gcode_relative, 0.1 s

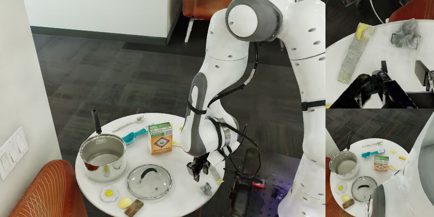R 338 -145 46, -3 2 -100, 44 90 1, 47. Camera 188 701 973, 27 -76 -59, -94 -33 0

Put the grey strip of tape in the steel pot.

G91 G1 X-7.1 Y-15.2 Z-0.9 A-0.2 B-0.1 C-4.5 S47.0
